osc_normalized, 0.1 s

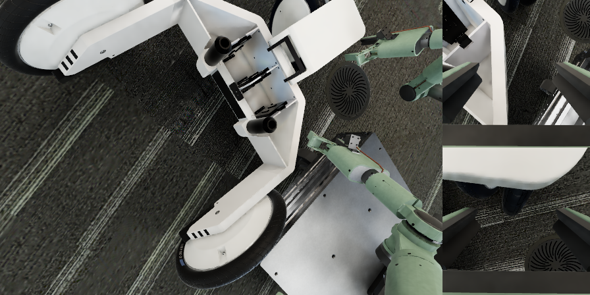R 408 -449 282, 28 0 -96, 0 -100 0, 75. L 302 -111 349, 21 -42 -88, -81 -58 9, 75. Camera 624 264 873, -24 -22 -94, -62 -71 33

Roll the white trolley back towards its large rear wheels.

[0.000, 0.000, 0.000, 0.000, 0.000, 0.000, -1.00, 0.035, 0.034, -0.034, 0.025, -0.014, 0.015, -1.00]
